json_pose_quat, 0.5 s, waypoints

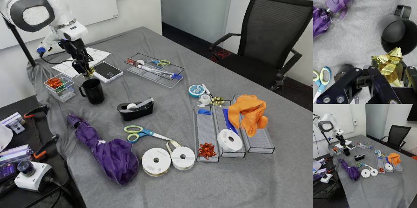R 413 3 185, 8 -5 -100, 50 87 0, 33. Camera 285 -726 614, 39 63 -68, 82 -57 -6
{"arm": {"position": [0.413, 0.003, 0.185], "rotation": [0.044, 0.257, 0.965, -0.013], "gripper": 0.033}}

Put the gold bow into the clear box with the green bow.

{"arm": {"position": [0.380, 0.066, 0.189], "rotation": [0.050, 0.264, 0.963, -0.011], "gripper": 0.000}}
